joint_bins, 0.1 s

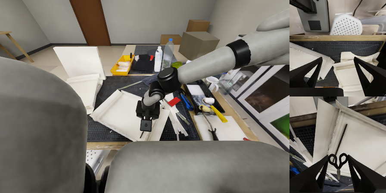R joints -95 28 -98 -119 -9 0 -59, 310 45 83, 1 0 -100, 12 99 0, 53. L joints -63 119 -67 -128 -89 -66 3, 226 408 155, 1 0 -100, 0 100 0, 89. Torso joints 554. Base. Camera 64 61 488, 70 0 -71, 0 -100 0

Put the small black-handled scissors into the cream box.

130 118 132 131 134 141 125 138 128 128 128 128 128 128 128 253 128 128 128 128
